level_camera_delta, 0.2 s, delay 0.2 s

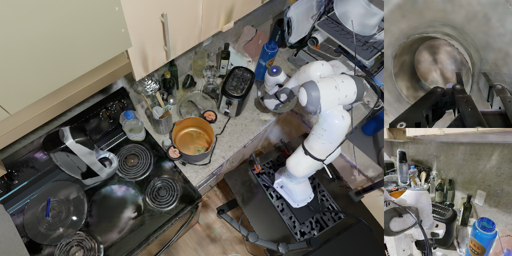R 483 1354 894, 23 96 15, -82 27 -50, 28. Camera 1344, 1 89 46, 100 -1 0

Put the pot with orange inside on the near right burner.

R437418440499492500501
